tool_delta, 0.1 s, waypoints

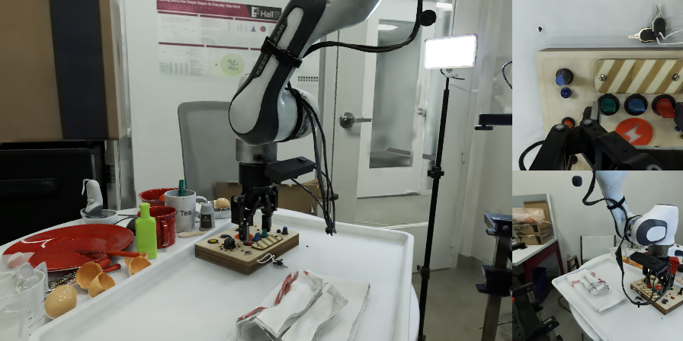R 0 280 722, 0 100 0, -61 0 -79, 75. Camera 328, 0 18 98, 100 -1 0

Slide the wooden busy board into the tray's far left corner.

R501499500500500499459
